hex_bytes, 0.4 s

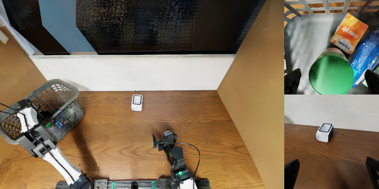R 118 739 307, -31 16 94, 95 0 32, 97. L -682 792 398, -26 95 15, 53 1 85, 93. Camera 916, 0 77 64, 100 0 0

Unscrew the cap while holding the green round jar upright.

8008008008008008000007F07FE8517EF8068080F0
